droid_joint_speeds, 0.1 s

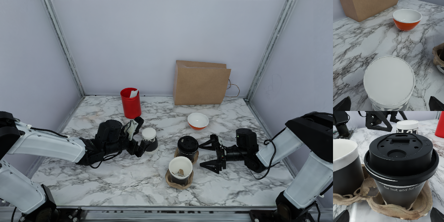R joints 23 98 18 52 -58 -20, 223 -151 68, 10 96 -24, 99 -12 -7, 93. L joints -45 87 31 30 0 -1, 288 106 101, 63 -64 -44, -71 -70 0, 92. Camera -176 9 646, 77 -1 -64, 0 -100 1

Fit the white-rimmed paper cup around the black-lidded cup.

[0.18, 0.14, 0.09, 0.11, 0.18, 0.11, 0.00, 0.02, -0.07, -0.02, -0.06, 0.04, 0.01, 0.01]
